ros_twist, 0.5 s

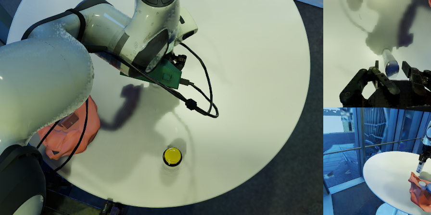R 596 -111 105, -2 0 -100, -7 100 0, 60. Camera 260 -244 1025, 25 9 -96, 35 -94 0

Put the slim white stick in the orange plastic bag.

twist: {linear: {x: 0.001, y: 0.001, z: 0.000}, angular: {x: 0.00, y: 0.00, z: 0.00}}
gripper: {position: 0.016}
